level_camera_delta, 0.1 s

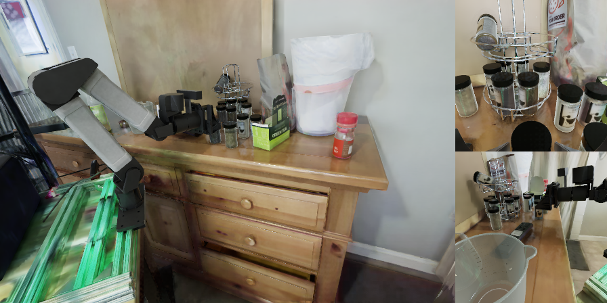R -82 293 781, 60 13 79, 79 0 -61, 56. Camera 360, -4 46 89, 100 9 0

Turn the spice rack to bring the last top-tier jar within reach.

R500491499502500498499
